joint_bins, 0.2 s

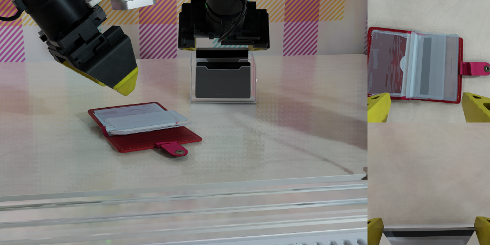R joints 38 107 57 4 38 33, 414 -114 80, 81 -15 -57, -18 -98 0, 84. L joints -42 77 38 -20 16 23, 200 65 72, 18 -54 -82, -93 -36 4, 66. Camera -373 65 197, 94 -14 -30, -14 -99 0

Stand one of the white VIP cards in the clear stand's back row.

128 129 129 128 127 128 220 128 128 128 128 128 128 181
